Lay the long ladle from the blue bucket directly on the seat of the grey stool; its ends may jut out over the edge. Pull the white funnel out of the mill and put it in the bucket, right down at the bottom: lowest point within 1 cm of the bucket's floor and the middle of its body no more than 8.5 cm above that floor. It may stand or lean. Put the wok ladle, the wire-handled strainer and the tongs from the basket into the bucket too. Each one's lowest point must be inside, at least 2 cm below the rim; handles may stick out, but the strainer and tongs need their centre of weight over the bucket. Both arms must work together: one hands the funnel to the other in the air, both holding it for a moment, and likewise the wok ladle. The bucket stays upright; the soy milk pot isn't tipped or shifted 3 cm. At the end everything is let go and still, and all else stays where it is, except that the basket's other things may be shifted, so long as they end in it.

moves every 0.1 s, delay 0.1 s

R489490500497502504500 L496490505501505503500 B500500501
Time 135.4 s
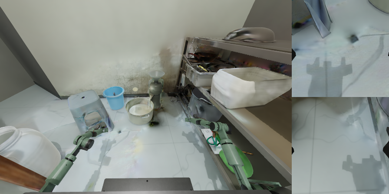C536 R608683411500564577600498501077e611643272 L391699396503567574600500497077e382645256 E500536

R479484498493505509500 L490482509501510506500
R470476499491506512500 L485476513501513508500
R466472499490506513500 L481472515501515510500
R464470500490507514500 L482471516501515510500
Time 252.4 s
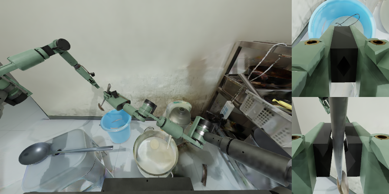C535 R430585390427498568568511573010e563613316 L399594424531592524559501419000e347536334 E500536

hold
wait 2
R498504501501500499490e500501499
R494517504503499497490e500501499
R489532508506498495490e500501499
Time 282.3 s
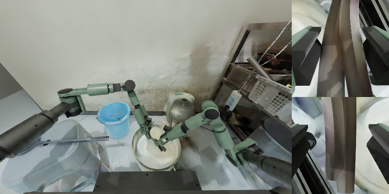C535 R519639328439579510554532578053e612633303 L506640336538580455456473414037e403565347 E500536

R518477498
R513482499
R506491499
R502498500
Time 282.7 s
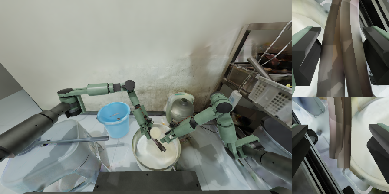C535 R524631328439579510554532578053e613630308 L506640336538580455456473414037e402565347 E500536

hold
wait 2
L490507528505497501490e493496501
L456522600517487504490e474487502
L401528676530478509490e451476502
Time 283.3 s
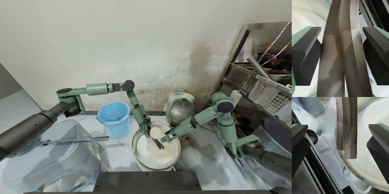C535 R525631328439579510554532578053e613630308 L499645355540586467464482409037e397563347 E500536

L426515618520485507490e468484500
L390502625523483511490e462482497
L415500592517489509490e472486498
L370486609521486513490e464483494
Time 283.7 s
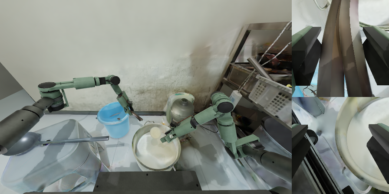C535 R525631328439579510554532578053e613630308 L456649410529595507488511401037e382556346 E500536

L407489574515491509490e474488495
L389479569516489511490e471488493
L396478558514491512490e474489493
L442487529507494507490e487494496
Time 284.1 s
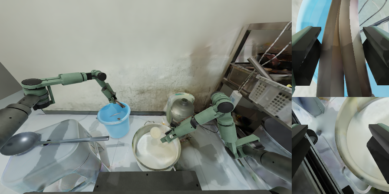C535 R525631328439579510554532578053e613630308 L408641442509594534498534406037e372551344 E500536

L493498503
hold
hold
hold
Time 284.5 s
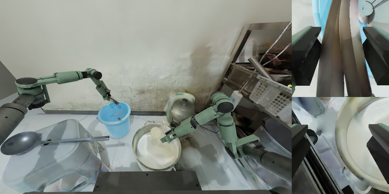C535 R525631328439579510554532578053e613630308 L407640443508594534497535406037e372553344 E500536

hold
L495519505501501503490e507510502
L483565514503503512490e525536506
L473612516506509521490e546567504
L474633509508517527490e555588494
L490626495508523527490e557594481
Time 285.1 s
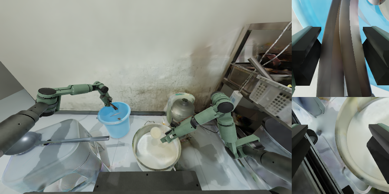C535 R525631328439579510554532578053e613630308 L397679450488589544475540412037e384572343 E500536

L510601486506524522490e549581473
L514562485503517513490e532552477
L509524492501507504490e508519490
L499505499e499505498
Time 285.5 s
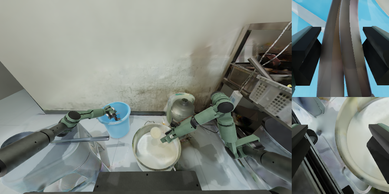C535 R525631328439579510554532578053e613630308 L401705448482582554447538424037e400596337 E500536

L499505497
L500513491e498507496
L499507495
L498502500
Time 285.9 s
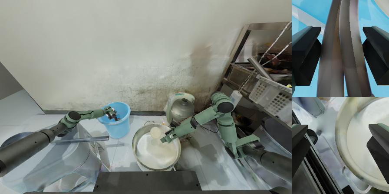C535 R525631328439579510554532578053e613630308 L401707446482583553445536425037e400596337 E500536

L495503500e497504498
hold
L491507496e496506497
L491508495e495507497
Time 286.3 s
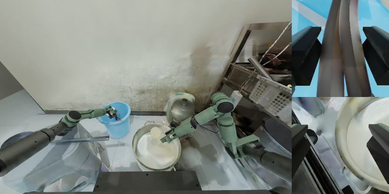C535 R525631328439579510554532578053e613630308 L403706447483583554446537425037e401596337 E500536

L495506496e497504498
L493509494e497505498
L493512492e496507496
L499503497
